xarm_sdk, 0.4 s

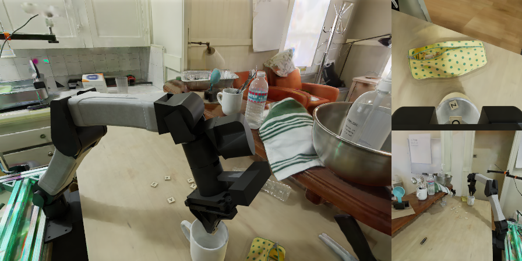R 309 -378 118, 14 -44 -89, -94 -33 2, 15. Camera 125 -590 488, 48 74 -47, 85 -53 3
arm.set_servo_cartesian([308.7, -377.6, 118.3, 179.0, -27.4, -70.3])
arm.set_gripper_position(172)

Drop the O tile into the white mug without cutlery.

arm.set_servo_cartesian([309.0, -380.7, 87.0, 179.5, -27.5, -69.8])
arm.set_gripper_position(102)
